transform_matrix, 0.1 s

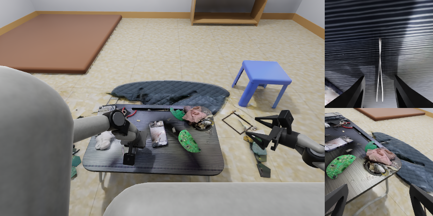R 442 -291 165, 67 69 -28, 74 -66 15, 79. L 458 173 13, 26 -4 -97, 13 99 0, 37. Base. Camera 61 59 656, 70 0 -71, 0 -100 0
right matrix: 0.082 0.735 0.673 0.442 0.304 -0.661 0.686 -0.291 0.949 0.148 -0.278 0.165; gripper: 0.079
left matrix: -0.958 0.128 0.256 0.458 0.123 0.992 -0.037 0.173 -0.259 -0.004 -0.966 0.013; gripper: 0.037
base: 0.000 0.000 0.000

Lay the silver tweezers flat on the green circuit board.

right matrix: 0.081 0.737 0.671 0.442 0.304 -0.660 0.687 -0.291 0.949 0.148 -0.277 0.165; gripper: 0.080
left gripper: 0.000
